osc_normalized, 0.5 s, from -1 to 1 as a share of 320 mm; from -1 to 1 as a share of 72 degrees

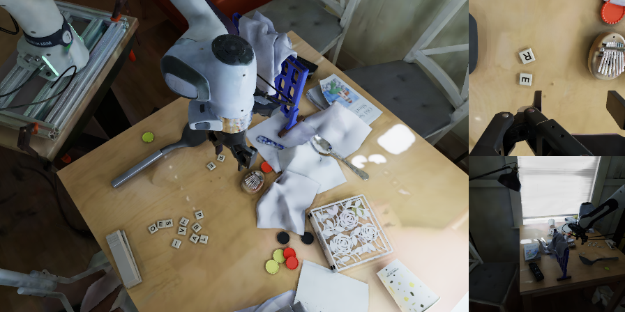R 614 -211 94, 0 -10 -100, 92 -39 4, 71. Camera 727 -548 820, -13 43 -89, 96 29 0

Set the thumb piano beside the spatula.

[0.077, -0.016, 0.001, 0.015, -0.003, -0.003, -0.60]
